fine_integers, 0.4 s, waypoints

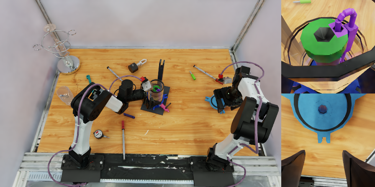R 266 -406 73, 13 3 -99, 19 -98 0, 66. L 348 -54 67, 28 -95 -14, -96 -28 -3, 91. Camera -163 7 962, 50 3 -86, 2 -100 -2
26567,-40630,7254,-31075,-2903,-2069,6562,34811,-5373,6746,15228,-11814,13545,9063

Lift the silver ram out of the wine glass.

26523,-40610,7234,-31081,-2867,-2079,6562,34729,-5177,6320,15471,-11770,13344,9318
